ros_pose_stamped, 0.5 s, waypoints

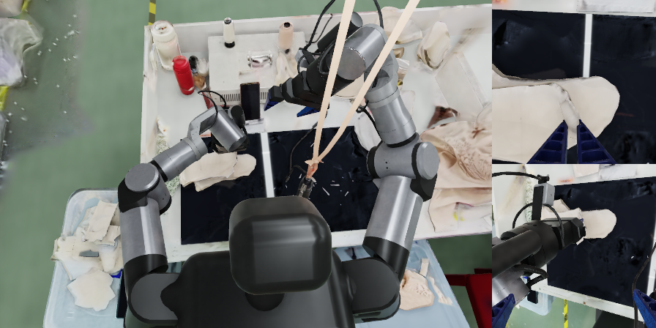R 462 -100 421, 17 47 -86, 3 -88 -48, 103. L 505 43 115, 26 -7 -96, 4 -100 9, 10. Camera -27 24 1214, 40 -2 -92, -8 -100 -2
right_pose: {position: {x: 0.4621, y: -0.1005, z: 0.4209}, orientation: {x: -0.966, y: 0.004, z: -0.085, w: 0.246}}
right_gripper: {position: 0.1034}
left_pose: {position: {x: 0.5050, y: 0.0429, z: 0.1155}, orientation: {x: 0.990, y: 0.028, z: 0.132, w: 0.040}}
left_gripper: {position: 0.0102}

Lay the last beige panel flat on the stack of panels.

right_pose: {position: {x: 0.4621, y: -0.1003, z: 0.4210}, orientation: {x: -0.966, y: 0.004, z: -0.085, w: 0.246}}
left_pose: {position: {x: 0.5097, y: -0.0125, z: 0.0674}, orientation: {x: 0.972, y: 0.051, z: 0.137, w: 0.183}}
left_gripper: {position: 0.0000}
